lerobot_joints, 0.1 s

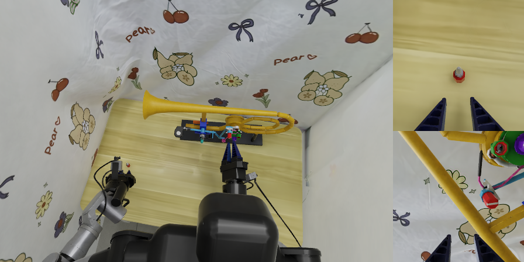R joints -9 -23 52 -120 75 55 114, 430 -64 288, 100 1 2, 1 57 -82, 26. L joints 15 53 -13 -111 10 34 43, 355 391 42, 71 6 -70, 7 -100 0, 28. Camera 20 56 1292, 41 2 -91, 7 -100 1
{"right_j1.pos": -8.8, "right_j2.pos": -22.6, "right_j3.pos": 52.0, "right_j4.pos": -120.2, "right_j5.pos": 74.8, "right_j6.pos": 54.8, "right_j7.pos": 114.1, "right_grip.pos": 25, "left_j1.pos": 15.0, "left_j2.pos": 53.2, "left_j3.pos": -13.2, "left_j4.pos": -110.6, "left_j5.pos": 9.8, "left_j6.pos": 34.1, "left_j7.pos": 43.4, "left_grip.pos": 27}

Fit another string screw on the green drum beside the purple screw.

{"right_j1.pos": -8.8, "right_j2.pos": -22.6, "right_j3.pos": 52.0, "right_j4.pos": -120.2, "right_j5.pos": 74.8, "right_j6.pos": 54.8, "right_j7.pos": 114.1, "right_grip.pos": 25, "left_j1.pos": 14.7, "left_j2.pos": 52.9, "left_j3.pos": -13.1, "left_j4.pos": -109.9, "left_j5.pos": 10.0, "left_j6.pos": 34.2, "left_j7.pos": 43.0, "left_grip.pos": 28}
